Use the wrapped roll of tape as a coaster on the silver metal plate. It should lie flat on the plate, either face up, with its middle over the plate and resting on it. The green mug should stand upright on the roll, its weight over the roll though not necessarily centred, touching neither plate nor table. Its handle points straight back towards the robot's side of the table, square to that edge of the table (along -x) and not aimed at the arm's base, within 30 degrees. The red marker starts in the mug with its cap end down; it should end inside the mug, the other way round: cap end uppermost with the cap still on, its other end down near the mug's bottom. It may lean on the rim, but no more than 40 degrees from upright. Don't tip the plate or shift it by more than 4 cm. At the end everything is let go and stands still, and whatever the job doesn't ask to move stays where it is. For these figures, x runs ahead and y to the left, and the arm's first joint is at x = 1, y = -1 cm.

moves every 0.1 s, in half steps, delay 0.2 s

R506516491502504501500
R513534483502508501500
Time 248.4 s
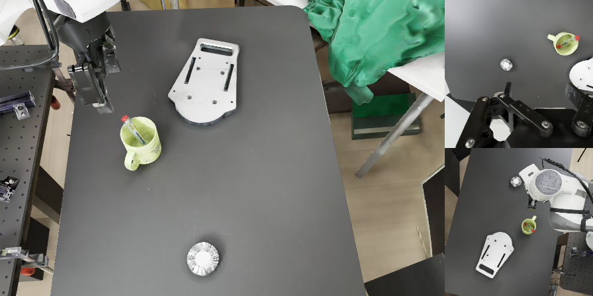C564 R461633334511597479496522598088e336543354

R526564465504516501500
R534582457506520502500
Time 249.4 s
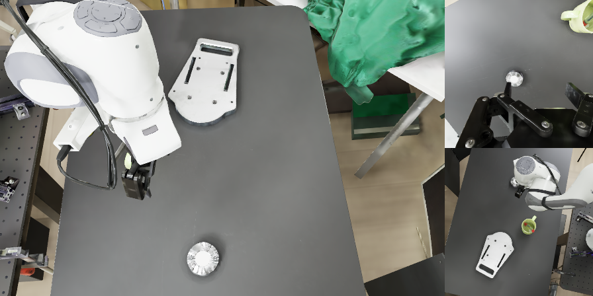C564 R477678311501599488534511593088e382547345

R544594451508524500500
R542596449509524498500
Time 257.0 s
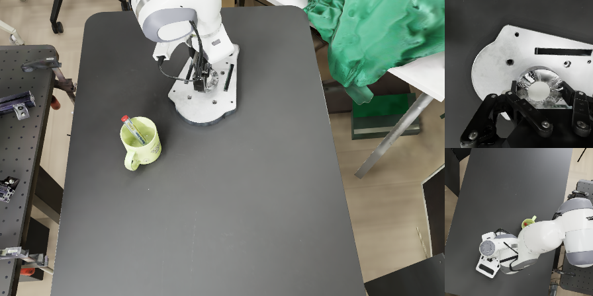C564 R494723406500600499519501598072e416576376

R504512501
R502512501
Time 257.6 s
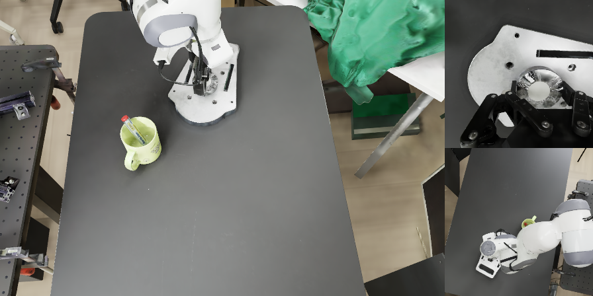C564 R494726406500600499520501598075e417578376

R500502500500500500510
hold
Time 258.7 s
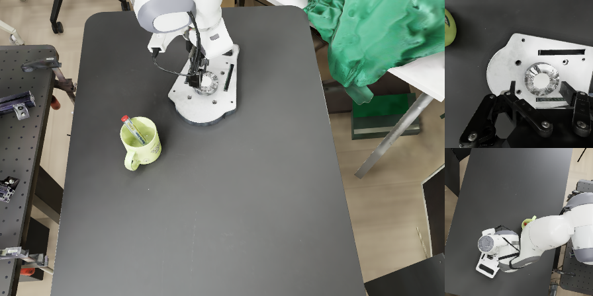C564 R489708399492600501528501596066e410566369

R419470405515526531500
R417466412515526531500
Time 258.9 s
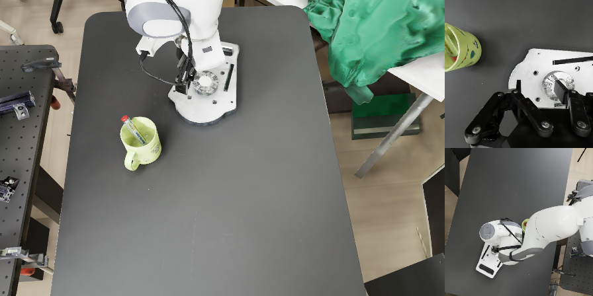C564 R478705385478597509540501592058e406561362

R415470412517526529500
R422474412518524525500
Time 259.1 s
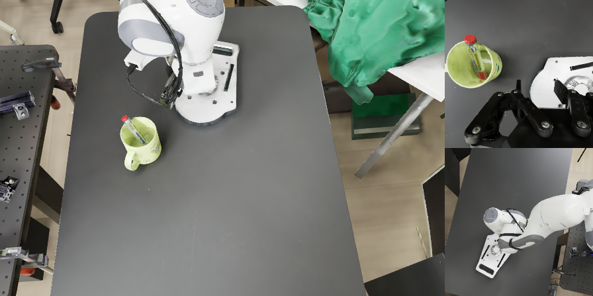C564 R472703378470594515547501588058e404559358

R427474415519524523500
R447478443514518518500
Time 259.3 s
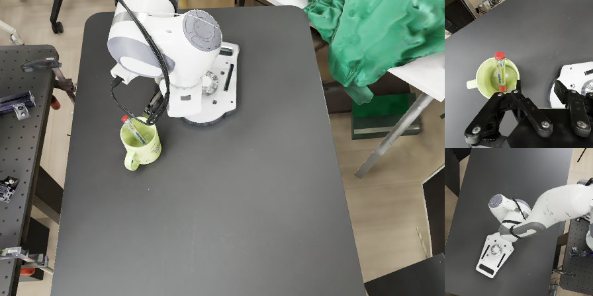C564 R461700366462589526557501582058e401557351

R464486464510510511500
R486494490505504505500
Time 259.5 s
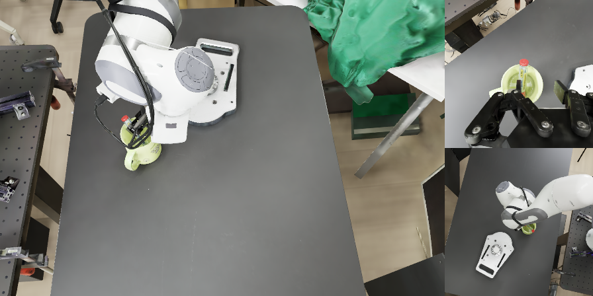C564 R457698360459585532562500579058e400556349

R494498500
hold
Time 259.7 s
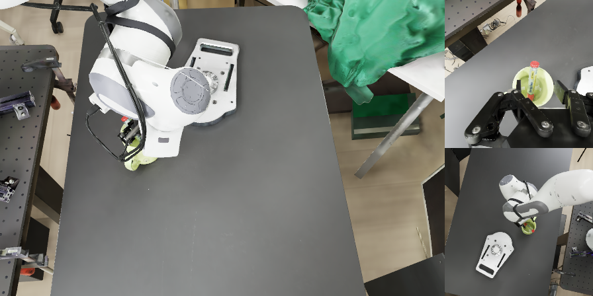C564 R455697359457584534563501578058e399556348

hold
hold
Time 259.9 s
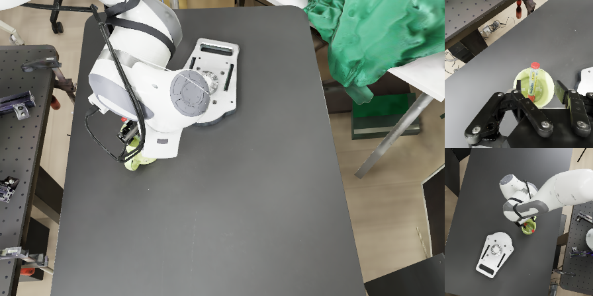C564 R455697359457584534563501578058e399556348

R489506510500498500480
R479514517500498500480
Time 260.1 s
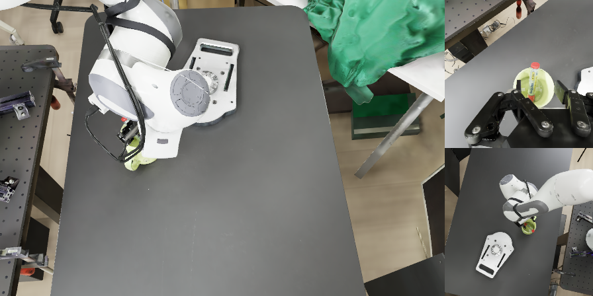C564 R455697359457584534563500578057e399556348

R468524529501496498483
R465528532499496498493
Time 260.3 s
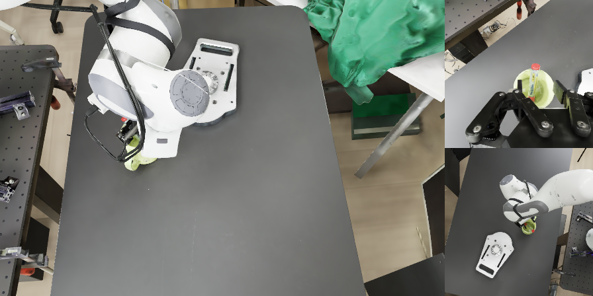C564 R453699361456583534562500579041e399556348

R473524524
R486518515
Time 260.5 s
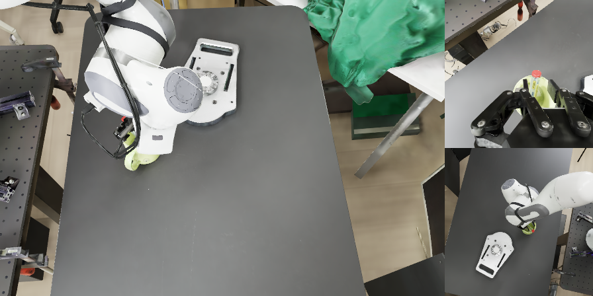C564 R450702364456584533561500580038e399556349

R495510503500502500462
R498506501500500500462
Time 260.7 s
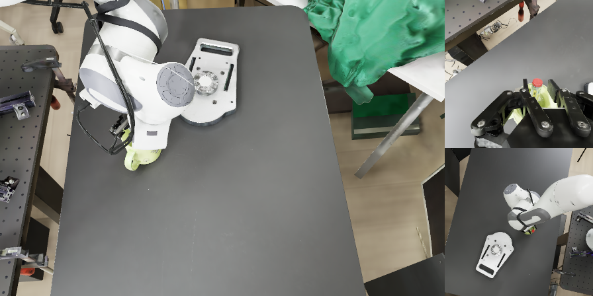C564 R448703366456584532560501580038e399556350

R500504500500500500466
R500500500501500498475
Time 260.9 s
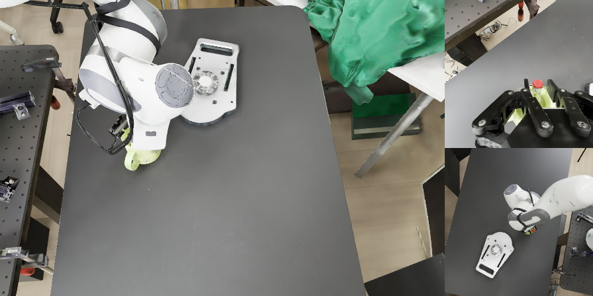C564 R448704366456584533561501579021e400556350

R500500500500500500483
R500500500500500500483
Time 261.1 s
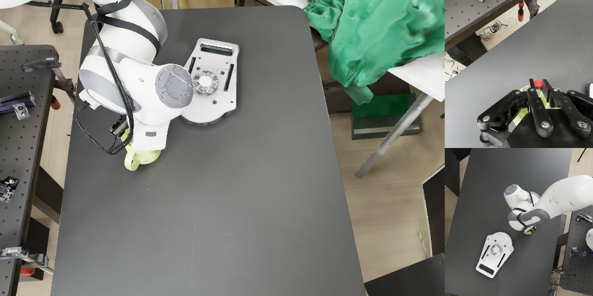C564 R448704366456584533561501580017e400556350

R495482505501500498483
R490462508
R475428518492500490490
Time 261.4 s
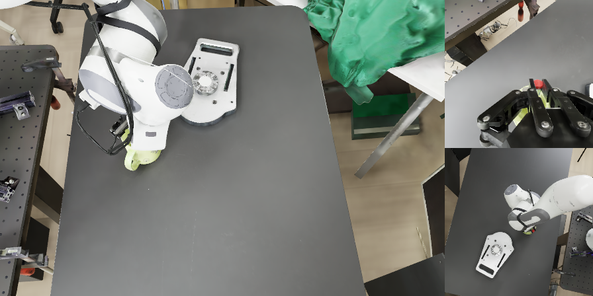C564 R448704366457584533561500580017e399555350

R463408523486500482490
R469404523475508471490
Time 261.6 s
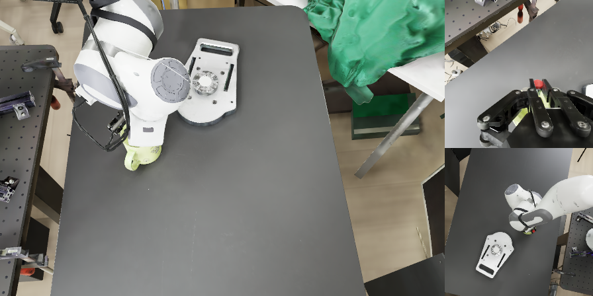C564 R447697367459585532561500579017e391551351

R488410515468518465490
R537448491467530467490
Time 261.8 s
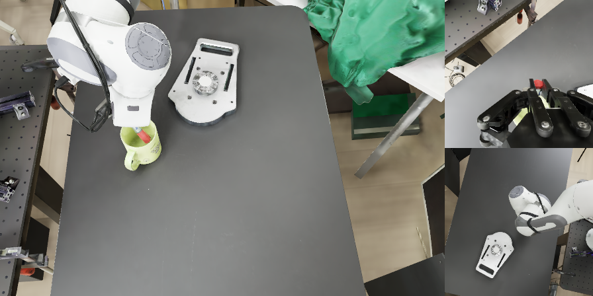C564 R443686370468591525563500578017e376545353

R574480478472540474490
R603522463473544478490
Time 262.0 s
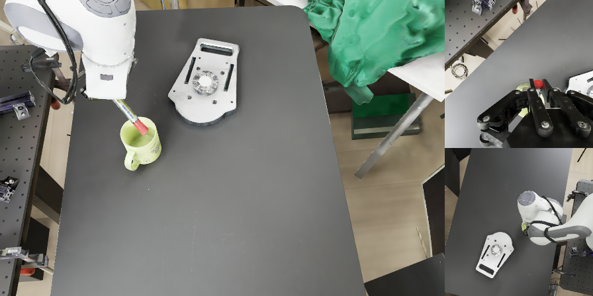C564 R448678370486598515574500568017e364542355

R605538461470544482490
R594560471469542484490
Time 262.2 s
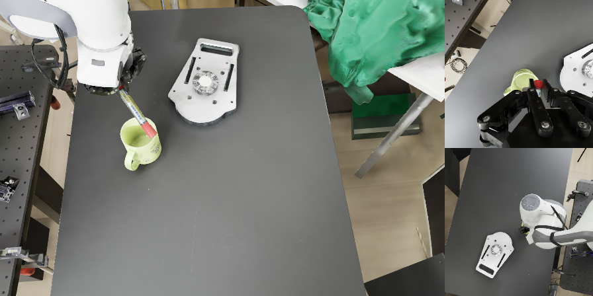C564 R459681365495600507584500554017e369543355

R586574471472538487490
R578592471474532489490
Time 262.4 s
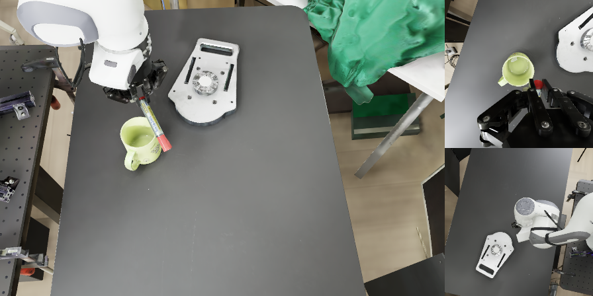C564 R466685363500600499590500544017e377545355

R571596473475530492490
R565598480477528494490
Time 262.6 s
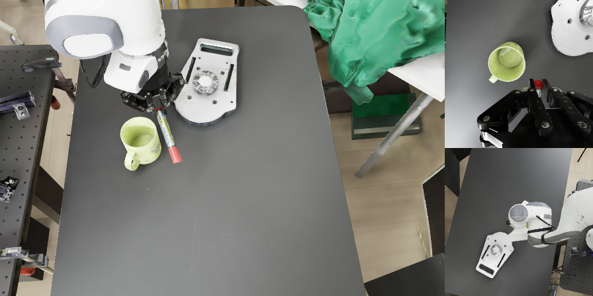C564 R476698359503599488596500529017e392551355

R563598481479526494490
R559592478480522497490
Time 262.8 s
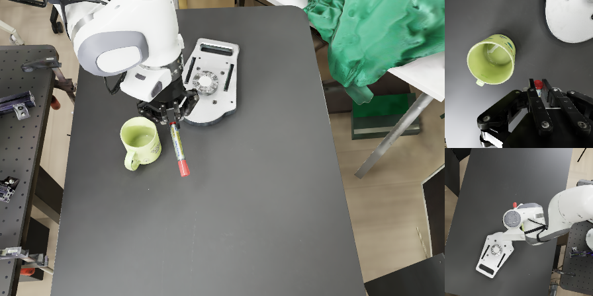C564 R482708358503598480598501519017e403558357

R554586481482520497490
R541558486486516498490
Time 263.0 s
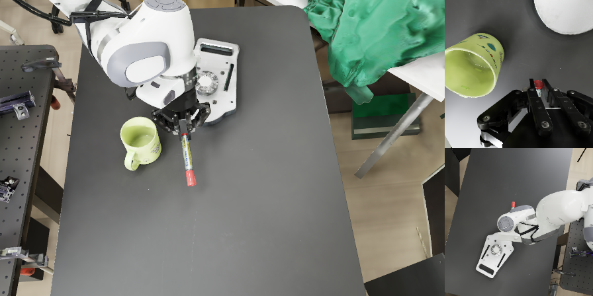C564 R487718356502596474599501511017e411567361

R527538491490510499490
R512512495494504498490
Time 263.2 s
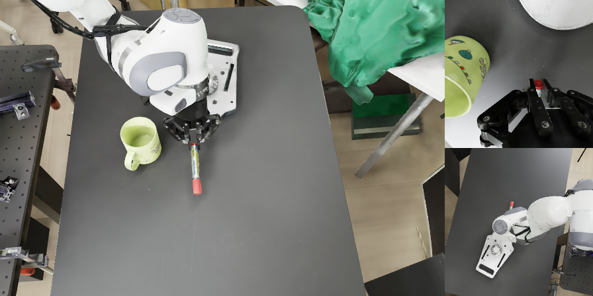C564 R490724355501595470600501507017e415571363

R505502495
hold
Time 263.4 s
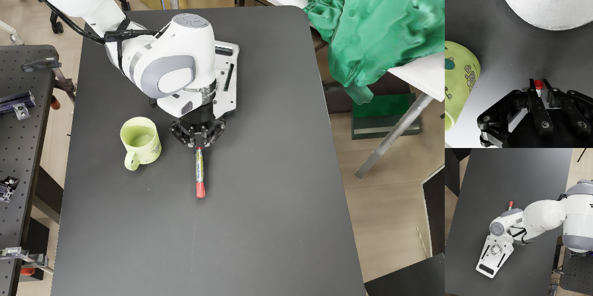C564 R492725354501595468600501505017e417574365

hold
hold
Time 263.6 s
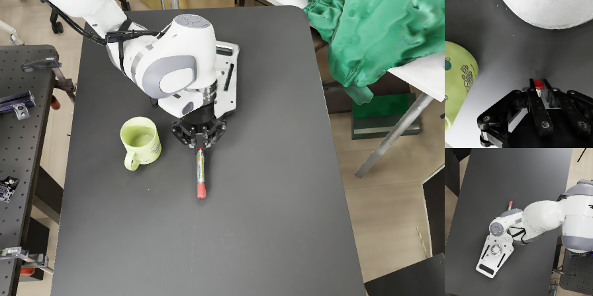C564 R492725354501595468600500505017e417574365

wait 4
R498504499
R500510500
R500516500
R502518501
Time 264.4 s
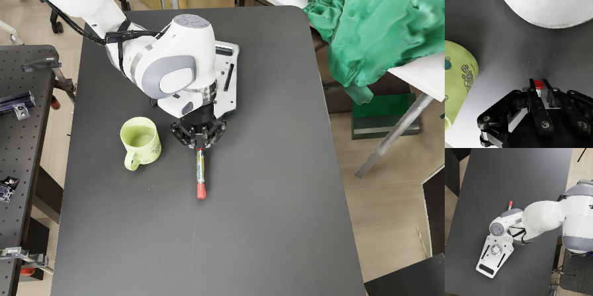C564 R491726354501595468600500505017e418575365

R504516501
R504508501500500500521
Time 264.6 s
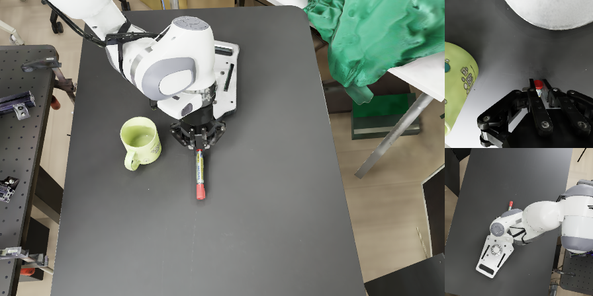C564 R491727354501595468600500505017e418575365

R504504499500500500521
R502502499500500500521
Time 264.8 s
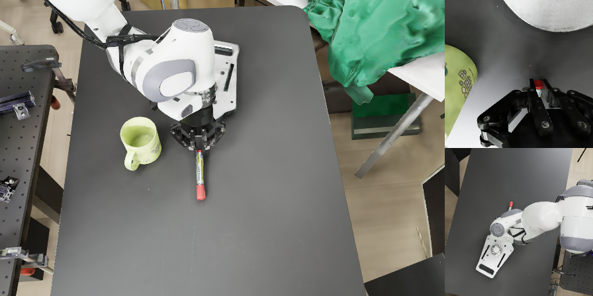C564 R492728354501595468600500505022e419576366

R502502501500500500512
hold
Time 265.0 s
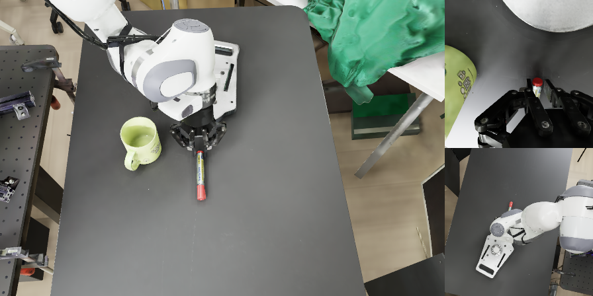C564 R492728354501595468600500505037e419576366

hold
hold
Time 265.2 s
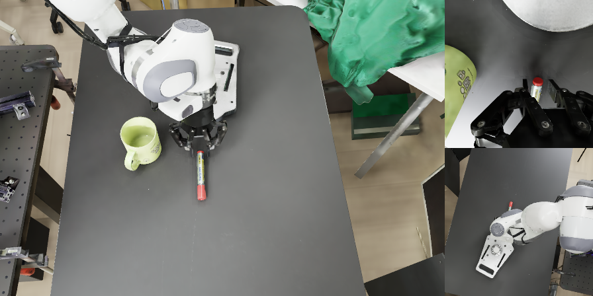C564 R492728354501595468600500505038e419576366

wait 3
R501484488510502501500
R500470477522500502500
R498468458534500503500
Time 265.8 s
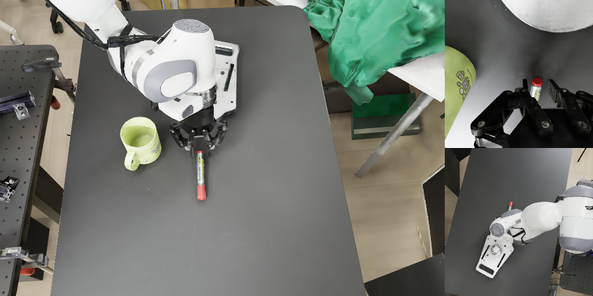C564 R492728354501595469600500504038e418575363

R496480453539500502500
R498496460543498503500
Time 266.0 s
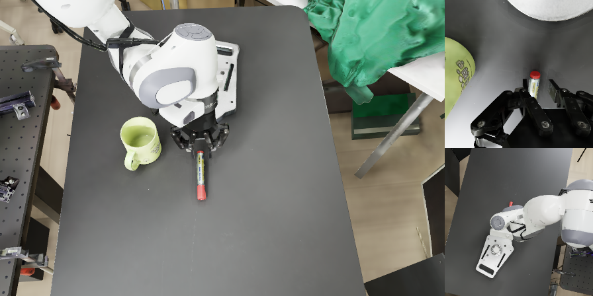C564 R492724347501599483600500504038e417572353

R499494463543498503500
R502494459543500503500
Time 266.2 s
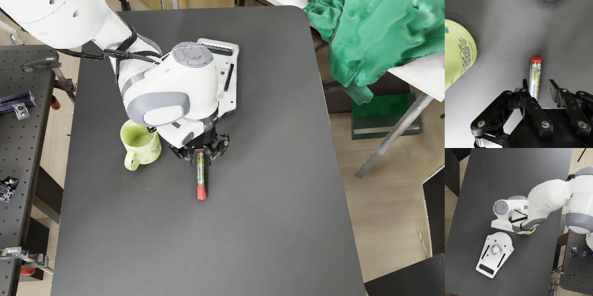C564 R492723343500600498600500504038e415572341

R502496459543500503500
R503496455549498502500
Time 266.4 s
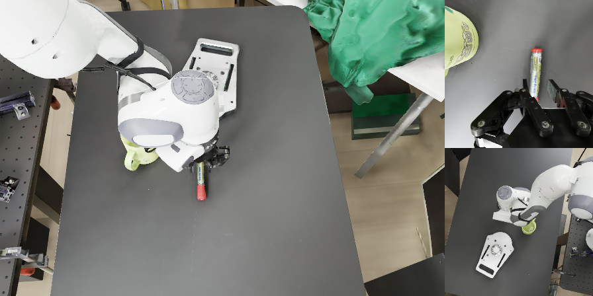C564 R492723338499599513600500503038e413573329

R503492447555498502500
R506492454545498501500
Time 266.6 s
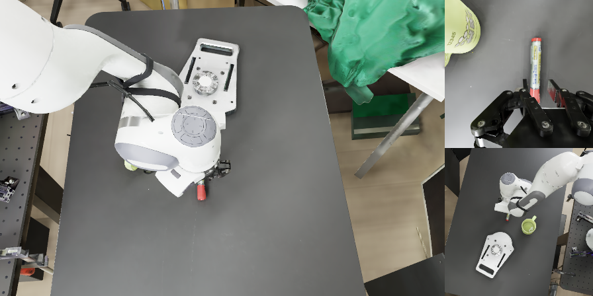C564 R492723334499597525600501504038e411576320

R507494473531498500500
R506498508512498501500
